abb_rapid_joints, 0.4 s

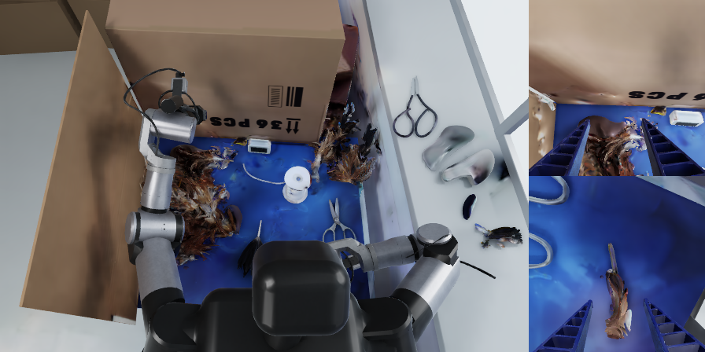R joints -60 -56 84 -139 -48 92 79, 186 -189 42, 10 -22 -97, -93 -37 -1, 57. L joints -71 34 -5 -64 28 81 79, 669 256 309, 71 -2 -70, -3 -100 0, 59. Camera -19 34 1275, 43 -1 -90, -2 -100 0
T_ROB_R: MoveAbsJ [-59.7,-56.3,84.3,-139.1,-47.9,92.0,79.2], vmax, fine, tool0;
T_ROB_R: g_MoveTo 56.8;
T_ROB_L: MoveAbsJ [-70.9,34.2,-5.2,-64.0,27.7,80.6,78.8], vmax, fine, tool0;
T_ROB_L: g_MoveTo 58.6;

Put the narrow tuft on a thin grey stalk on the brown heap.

T_ROB_R: MoveAbsJ [-57.4,-54.5,87.5,-134.4,-43.3,88.8,76.9], vmax, fine, tool0;
T_ROB_R: g_MoveTo 17.2;
T_ROB_L: g_MoveTo 59.0;
